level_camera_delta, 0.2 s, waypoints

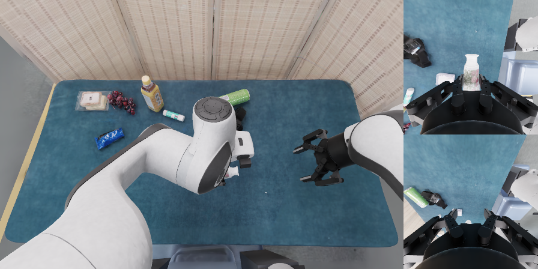R 268 594 158, -43 90 -4, 7 -1 -100, 69. L 41 667 154, 8 99 -13, 9 -14 -99, 38. Camera 858, -2 92 39, 100 2 0

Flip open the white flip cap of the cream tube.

R426510497501500509495 L481486490497503497462
